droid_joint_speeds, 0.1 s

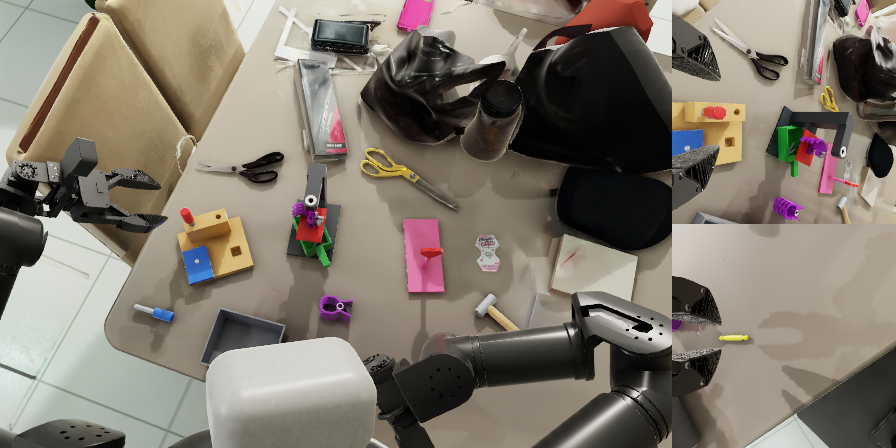R joints -89 -53 119 -146 59 -19 65, 242 -84 51, 28 21 -94, -58 81 1, 23. L joints -26 61 -11 -98 22 36 -73, 505 304 189, 29 -70 -66, -93 -38 0, 65. Camera 32 -48 1164, 42 2 -91, 7 -100 1

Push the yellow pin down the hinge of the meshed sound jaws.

[-0.01, -0.02, -0.01, 0.01, -0.01, -0.01, -0.01, 0.74, 0.00, 0.00, 0.00, 0.00, 0.00, 0.00, 0.00, 0.28]
